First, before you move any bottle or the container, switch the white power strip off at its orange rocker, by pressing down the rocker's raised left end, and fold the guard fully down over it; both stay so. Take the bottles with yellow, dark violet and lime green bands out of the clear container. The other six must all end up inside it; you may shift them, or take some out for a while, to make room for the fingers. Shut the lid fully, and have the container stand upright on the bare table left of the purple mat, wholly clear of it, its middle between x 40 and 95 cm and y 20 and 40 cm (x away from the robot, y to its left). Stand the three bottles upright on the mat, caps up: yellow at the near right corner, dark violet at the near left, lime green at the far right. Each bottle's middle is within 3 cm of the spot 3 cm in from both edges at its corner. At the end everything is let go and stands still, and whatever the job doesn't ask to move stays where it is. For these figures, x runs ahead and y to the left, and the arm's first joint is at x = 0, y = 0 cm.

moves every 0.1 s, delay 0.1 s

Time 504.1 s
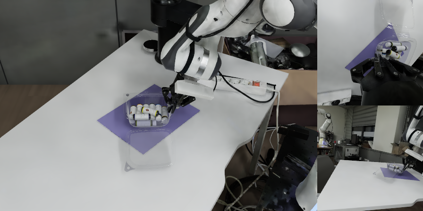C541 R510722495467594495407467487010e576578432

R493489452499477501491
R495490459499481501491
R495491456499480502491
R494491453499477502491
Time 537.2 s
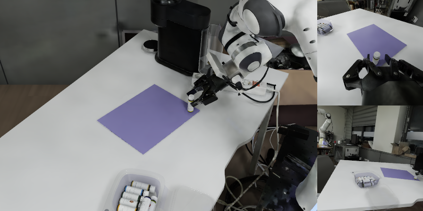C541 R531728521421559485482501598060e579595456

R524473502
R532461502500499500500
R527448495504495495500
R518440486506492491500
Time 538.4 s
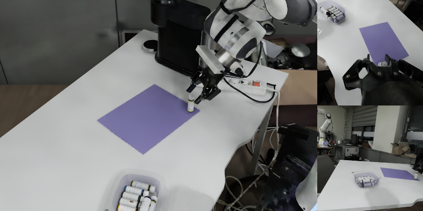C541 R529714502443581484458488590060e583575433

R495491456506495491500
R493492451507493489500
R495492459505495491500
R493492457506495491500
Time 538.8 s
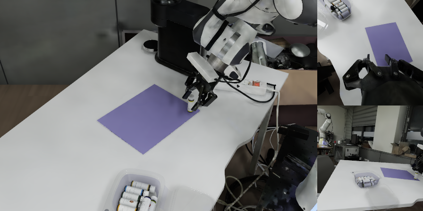C541 R526714493451586486451486586060e583571427

R493492456507494490500
R492493451508493489500
R489494447508492488500
R488494445509492488500
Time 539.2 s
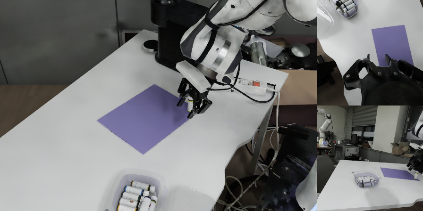C541 R520714480463593490441485579060e584569419

R489495448509492488500
R490496449509492489500
R491496450509492489500
R492497452509493489500
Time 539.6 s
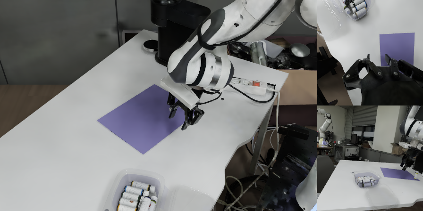C541 R515714468475597495432486572060e584568413

R491497452509493489474
R491498453509493489474
R492498457509493490477
R492500458509493489487
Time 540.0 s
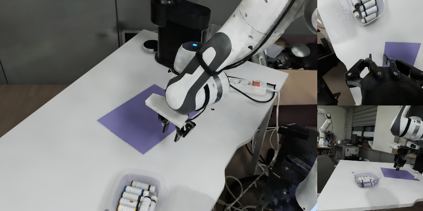C541 R509714454487599502424489564038e582567406

R492502458510492489500
R494505461509493488500
R492507462509493487500
R489507464510492486500
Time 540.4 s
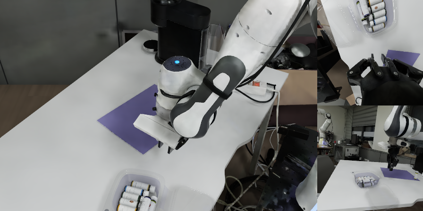C541 R505715440496599510417491555034e581568399

R488506468511493486500
R486506468512492486500
R485507467512492486500
R486506471512492487500
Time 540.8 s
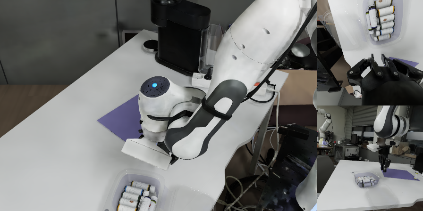C541 R501717427507598519411498545034e576572390

R485506470512492487500
R484505468513492486500
R484505469512492487500
R484505469512492488500
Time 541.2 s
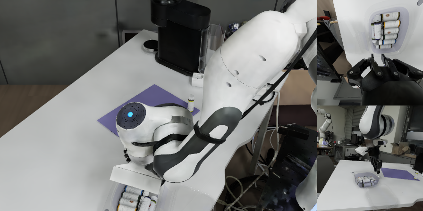C541 R496719416517594529407505536034e572577381

R485504473512493489500
R487503478511494490500
R489501482509495491500
R491500487508496493500
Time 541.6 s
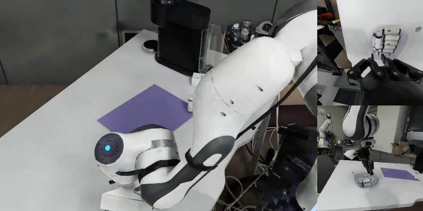C541 R492721407523589538405512529034e567584373

R494498493507498495500
R496496495506498496500
R497495495505499496500
R498495493505499496500
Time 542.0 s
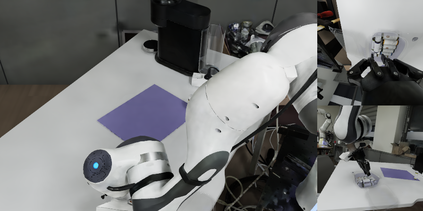C541 R490722404526587542405515527034e565588370

R498495492505498496500
R497496492505498496500
R497496492505498496500
R498496495505498497500
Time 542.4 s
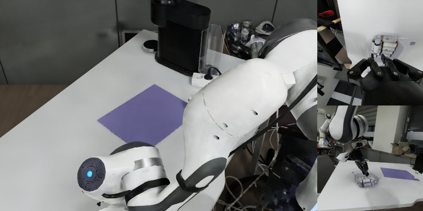C541 R489723402527585544405517526034e564590369

R500495498504499498500
R501494500504499499500
R502493501503500499500
R502493500503500499500
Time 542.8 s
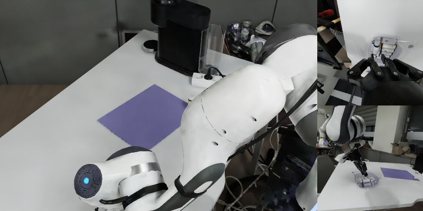C541 R488723401527585545405517525034e563591368

R502493500503500499500
R502494500
R502495500
R501497501
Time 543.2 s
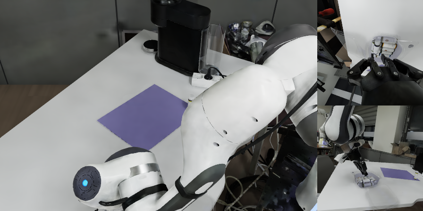C541 R488722401528584547405518525034e564591367

R501497502
R501498502
R501499502
hold
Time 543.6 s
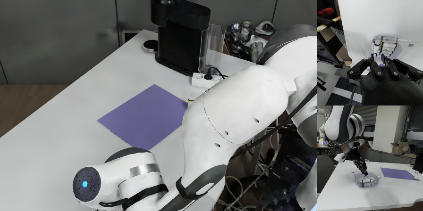C541 R488721401528583548405518525034e564591367

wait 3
R502507501
R503514502
R504524503500501500500
R503534504499502500500
R502537504
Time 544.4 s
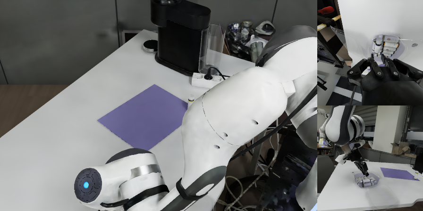C541 R490724403530582549405519526034e563592366

R501538504498502502500
R500533503497502502500
R500528502496502502500
R498520499496502502500
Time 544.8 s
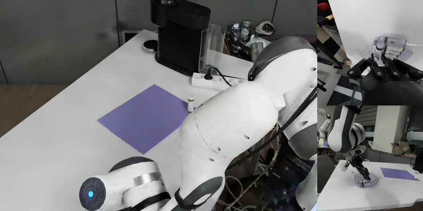C541 R492731405530581550405519527034e561596365

R497515497496502502500
R497511495496501502500
R496510494495501502500
R496510494495501502500
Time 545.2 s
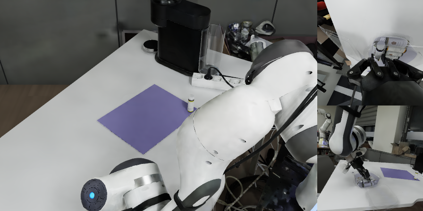C541 R492733406530581551406519527034e560597365

R497510494495501502500
R498509496496501502500
R499506498
R499504499498500501466
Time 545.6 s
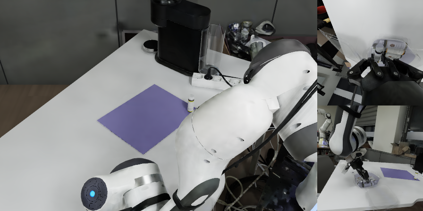C541 R491734405530583548406518528034e559597366

R499504499499500500466
R500503499499500500469
R502503499499500499477
R502503499499500499477
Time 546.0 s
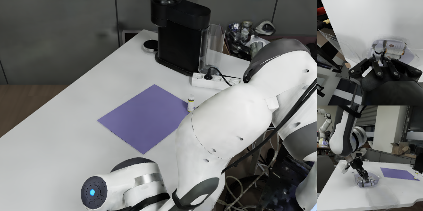C541 R491734405529583547406517528024e560596367

R502503499499500499477
R502503499
R502503499
R502503499
R502503499
R502495499
R502487499
R502469499
R502451499
R503441500
R505436502
R508449504502498498490
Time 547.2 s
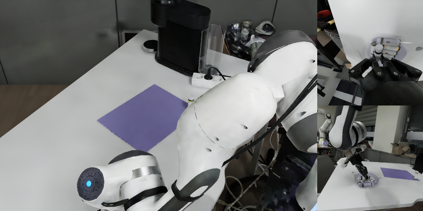C541 R489725404528585544406517529023e562592368

R511465504503498498490
R512478505504498497490
R511485505504498497490
R509486506504498497490
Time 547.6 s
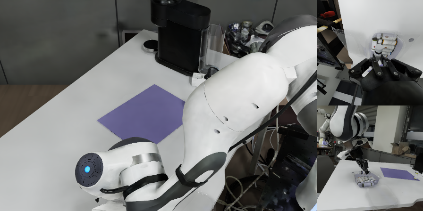C541 R489720403528586543406517528023e565588370

R507486506504498497490
R505487504503499498490
R504489502
R502493501
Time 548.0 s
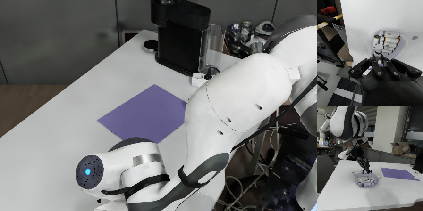C541 R491717404529583547405518527023e566587370

R501497501
hold
hold
hold
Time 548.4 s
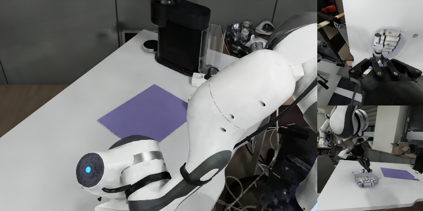C541 R491716405529583547406518528023e566586370

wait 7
R498501505496500502490
R498500510493500503490
R497499521485500505490
R498497528478501507490
R500494532473502509490
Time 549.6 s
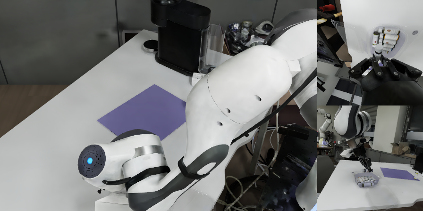C541 R490717412526589538405518525023e566583377

R501491532470502510490
R502491528469502510490
R501491525470501511490
R500493525471501511490
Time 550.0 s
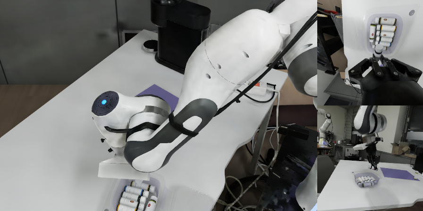C541 R490715423521597513404517523023e567579389

R498495526472501511490
R497498528472501511490
R496500530473502511490
R495502531473502511490
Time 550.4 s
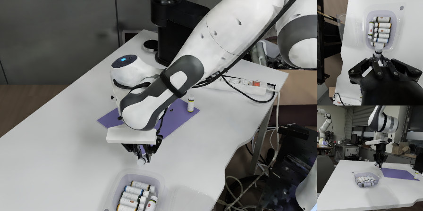C541 R490714436509598482403513519023e568577404

R493503532472501510490
R489507534472501509490
R487512537473501509490
R485518539473501509490
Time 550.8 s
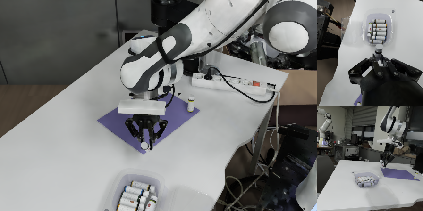C541 R491713445501591459402509517023e567580416

R484522540473501508490
R483524542472501508490
R482524543472501509490
R483521531480501507490
